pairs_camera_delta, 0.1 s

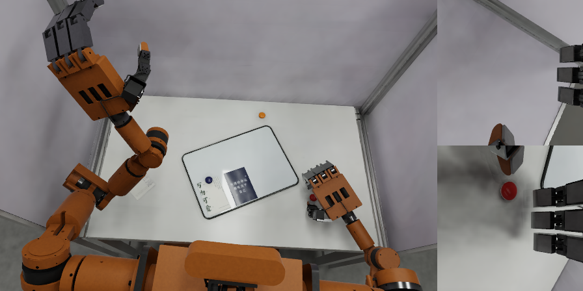R 367 196 1218, 6 38 92, -41 85 -33, 48, tips -133 -50 134, -147 -106 131, -125 -134 130, -102 -161 117. L -224 -250 748, 32 -63 71, -89 -46 -1, 100, tips -132 47 138, -192 158 118, -169 189 118, -140 213 106. Camera 1214, 2 -42 -91

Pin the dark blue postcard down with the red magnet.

R: position x=+4 y=+1 z=+1 rotation rx=+0.2 ry=-0.1 rz=+0.1 grip=-1 thumb thumb_x=+0 thumb_y=+0 thumb_z=+0 index index_x=+0 index_y=+0 index_z=+0 ring ring_x=-1 ring_y=-1 ring_z=+0 | L: position x=+0 y=+0 z=+0 grip=-1 thumb thumb_x=+0 thumb_y=+0 thumb_z=+0 index index_x=+0 index_y=+0 index_z=+0 middle middle_x=+0 middle_y=+0 middle_z=+0 ring ring_x=+1 ring_y=+0 ring_z=+0
